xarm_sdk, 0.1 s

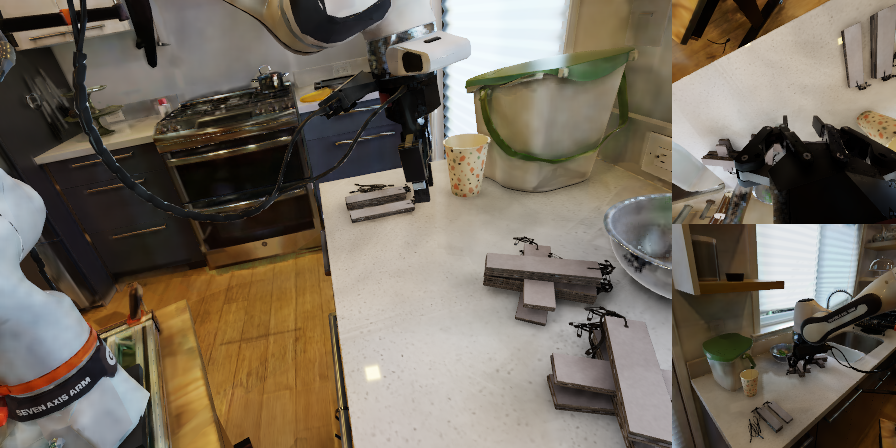R 560 -114 122, 6 -8 -100, 71 70 -1, 49. Camera 241 -516 369, 33 80 -49, 87 -46 -17
arm.set_servo_cartesian([559.8, -114.2, 122.2, -179.2, 5.7, 134.6])
arm.set_gripper_position(476)

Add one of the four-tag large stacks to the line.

arm.set_servo_cartesian([566.9, -134.4, 116.4, -179.3, 2.4, 131.9])
arm.set_gripper_position(471)
